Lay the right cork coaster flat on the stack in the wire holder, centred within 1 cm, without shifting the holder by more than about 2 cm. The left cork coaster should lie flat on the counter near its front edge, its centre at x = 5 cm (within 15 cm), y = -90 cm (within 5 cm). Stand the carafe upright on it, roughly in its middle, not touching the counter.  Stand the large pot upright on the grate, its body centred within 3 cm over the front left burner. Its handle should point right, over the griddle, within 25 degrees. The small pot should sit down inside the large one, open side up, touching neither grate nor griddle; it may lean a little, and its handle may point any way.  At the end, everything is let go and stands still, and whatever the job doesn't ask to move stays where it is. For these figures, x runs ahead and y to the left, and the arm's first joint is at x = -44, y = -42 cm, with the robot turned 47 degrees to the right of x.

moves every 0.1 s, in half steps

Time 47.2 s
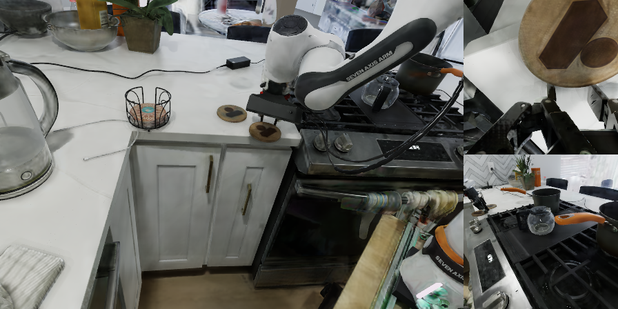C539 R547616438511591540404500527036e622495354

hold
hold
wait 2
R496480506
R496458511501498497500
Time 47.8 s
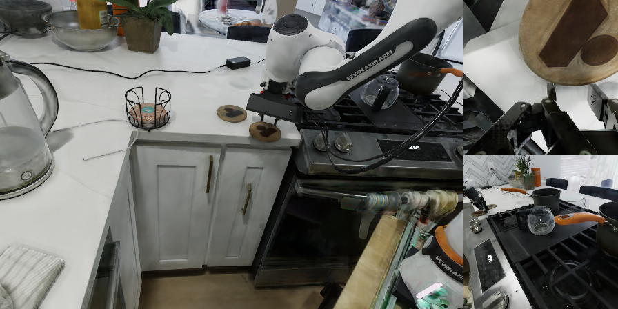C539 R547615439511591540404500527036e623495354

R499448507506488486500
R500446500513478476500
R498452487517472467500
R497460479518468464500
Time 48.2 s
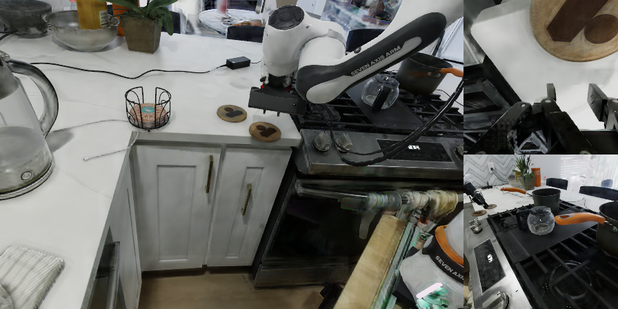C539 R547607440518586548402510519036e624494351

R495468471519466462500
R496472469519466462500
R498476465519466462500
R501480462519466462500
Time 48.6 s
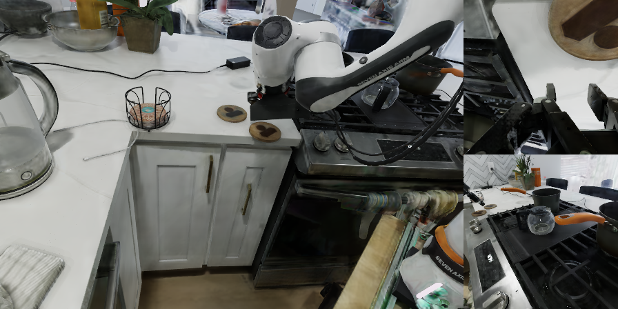C539 R546603436525575561404527505036e623493348

R505484460519466462500
R506488457518466460500
R505490455518466460500
R505492455518466460500
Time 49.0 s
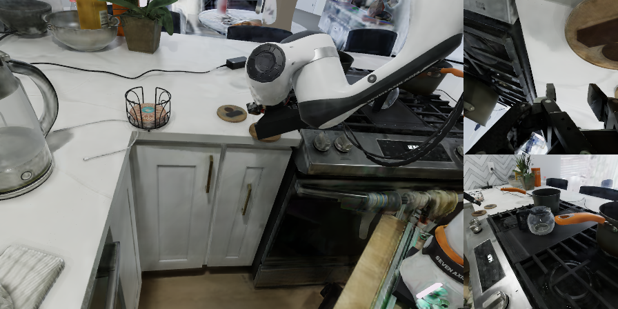C539 R546600430527562574411545495036e622493346

R505494455518466460500
R507494454517466458500
R506496453517466458500
R504498454517466458500
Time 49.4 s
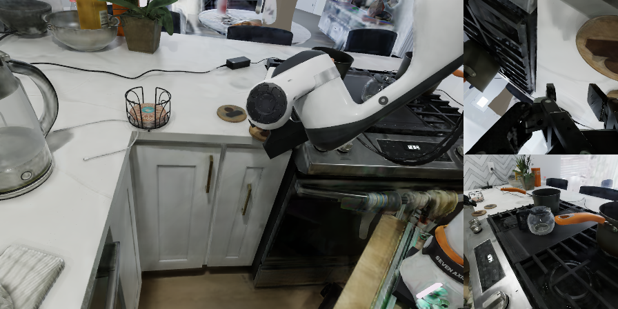C539 R547599424525548584423563488036e621493343

R504502454517466458500
R502504454517466458500
R502508454519466457500
R502510454519466457500
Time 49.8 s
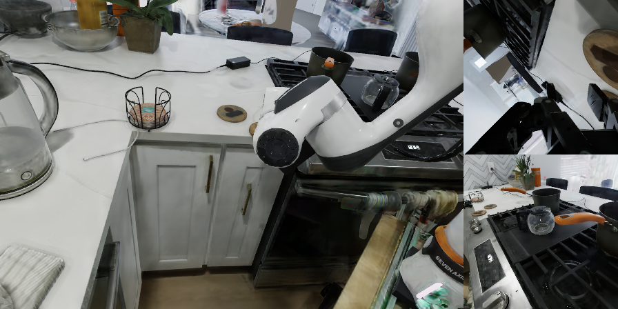C539 R547598418519533593439578485036e620493341

R500514455519466457500
R499518456518468455500
R497524457518468455500
R497528457518468455500
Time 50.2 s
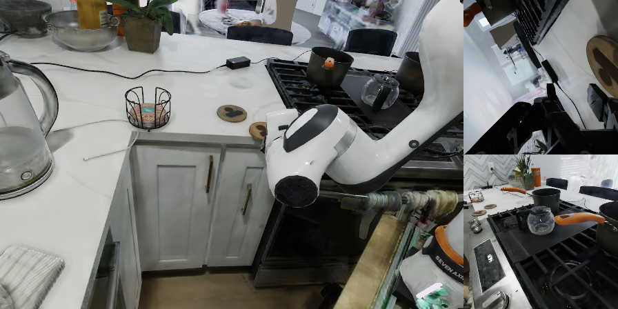C539 R547598412508519598458590486036e619493340

R495532458518468455500
R496536460520468455500
R494540465520470455500
R494546470520470455500
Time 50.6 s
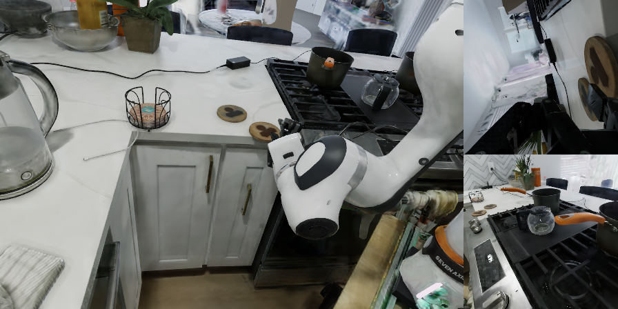C539 R546601407494507600478597492036e615495340

R495552480519470457500
R495558489519470457500
R496568497513480467500
R499578503506490477500
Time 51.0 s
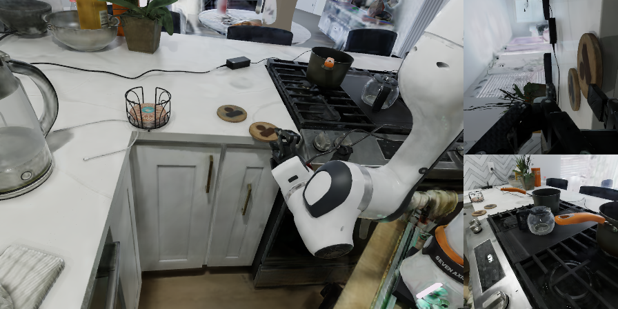C539 R546607405481500598495600499036e609498342

R498564505502498486500
R494552519500500491500
R488542530
R487534537
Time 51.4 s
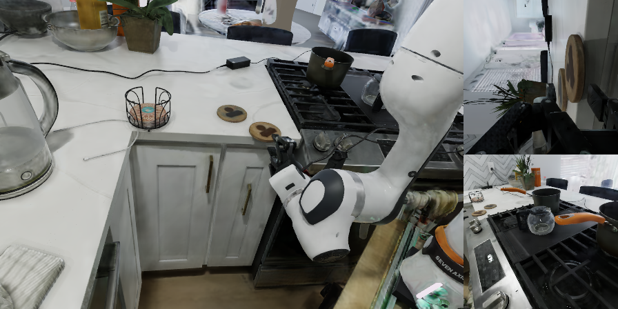C539 R545612407479499598498600501036e604501345

R490530538
R492528533
R494526529
R495526527
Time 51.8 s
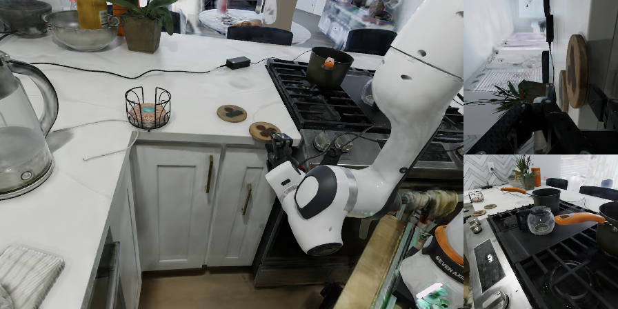C539 R544612411479498598498600502036e603502347

R495526527
R496528529496502495500
R497528526496502495500
R499530521494502496500
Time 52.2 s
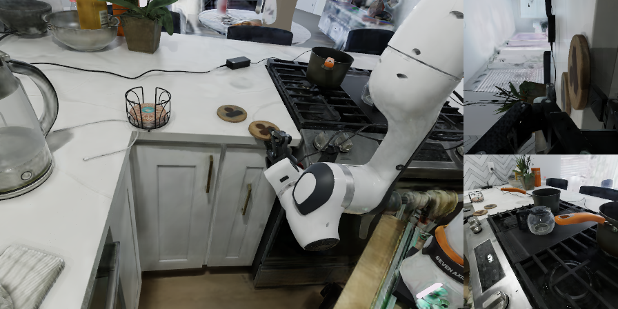C539 R544612414480497598498600503036e602503348

R498530514494502496500
R498530510494502496500
R497528508494502496500
R500528509494502496500
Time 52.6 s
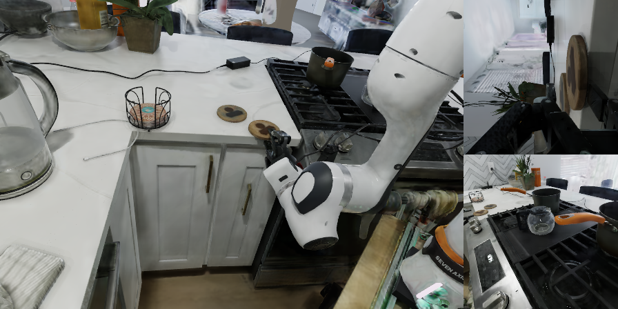C539 R544613414480498598498600502036e602503348

R499524507496502495500
R498516505
R498508501
R496502497
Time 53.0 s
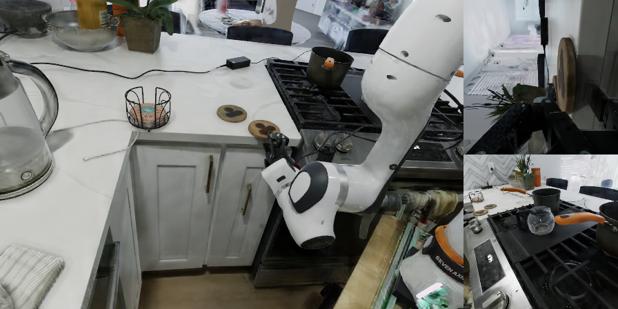C539 R544616416481500598499600500036e601504349

R498498496
R498496496
R498496496
R501496497
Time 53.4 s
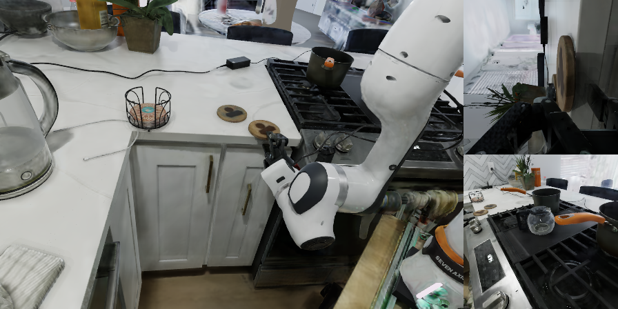C539 R543616415480500598500600500036e600504349

R502496499
R503496501
R503496501
R502496499
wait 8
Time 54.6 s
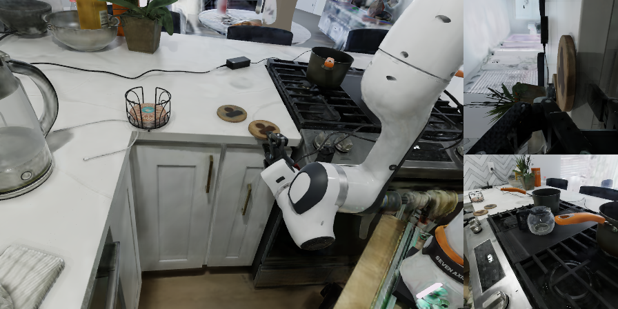C539 R543616415480500598500600500036e600504349

hold
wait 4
R503500505500502500500
R501500511500506500500
R500500513500508500500
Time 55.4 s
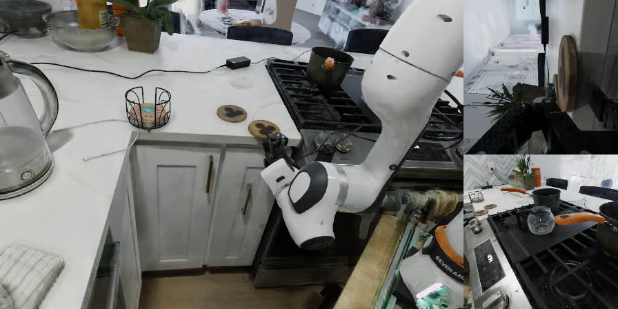C539 R543615415481500598500600500036e601504349

R498500519498510501500
R495500518498510501500
R496504515498508501500
R497506513
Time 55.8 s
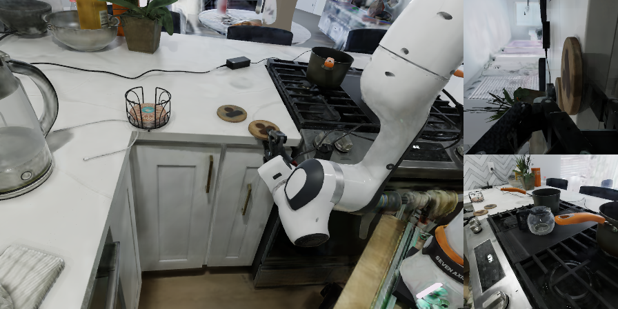C539 R543614416484499599500600501036e601504349

R498508510
R498510510
R498510510
R498510510
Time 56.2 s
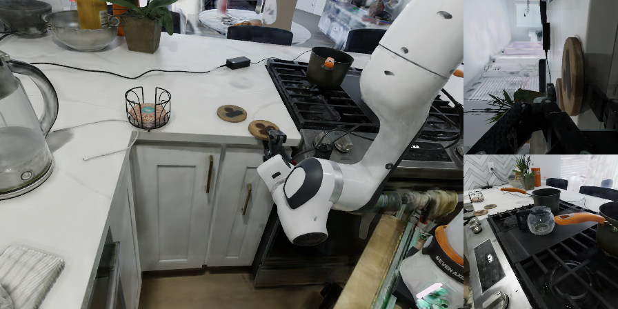C539 R543614417485500599499600500036e601504349

R499510507
R500510504
R499510503
R500508500
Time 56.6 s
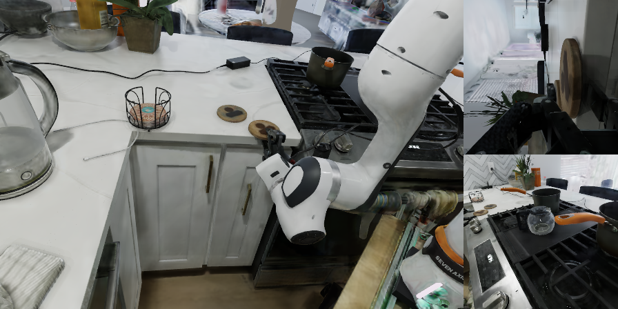C539 R543615418486500599500600500036e600504349

R500504500
hold
hold
hold
hold
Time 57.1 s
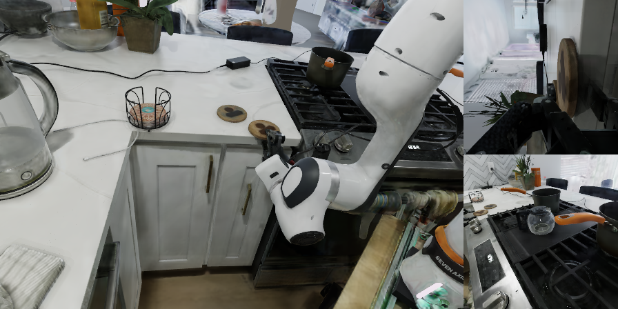C539 R543616418486501599500600499036e600505350

R500498500503498501464
R500498500503498501464
R500498500503498501467
R500498500503498501476
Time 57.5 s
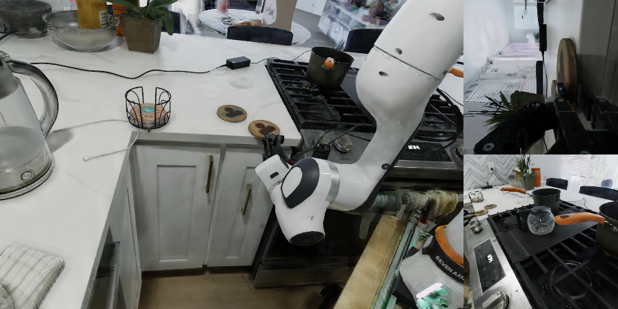C539 R543616418486501599500600499013e600505350

R500496500503498501485
R500494500503498501490
R500494500503498501491
R500496500503498501490
R500496500
